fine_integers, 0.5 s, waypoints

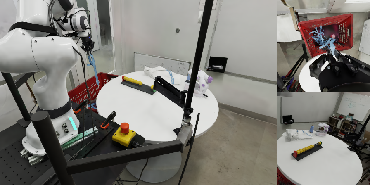R 615 470 241, 11 3 -99, 99 -5 10, 19. Camera -259 -560 687, 71 45 -54, 53 -85 0
61520,46963,24080,22363,21259,1477,1910

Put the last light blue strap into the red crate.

62328,48041,23170,22363,21787,1954,2
